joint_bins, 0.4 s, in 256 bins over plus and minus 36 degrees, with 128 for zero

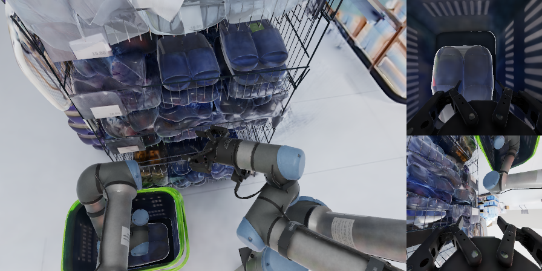R joints -49 -58 -153 5 100 174, 351 -116 968, 55 72 -42, -79 61 1, 84. L joints -94 -193 -103 26 105 -92, 337 220 121, 2 26 -97, 100 -6 1, 83. Camera -26 -76 1634, 51 -11 -85, -20 -98 0

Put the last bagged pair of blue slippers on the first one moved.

128 128 128 128 128 128 243 127 123 135 126 128 127 241
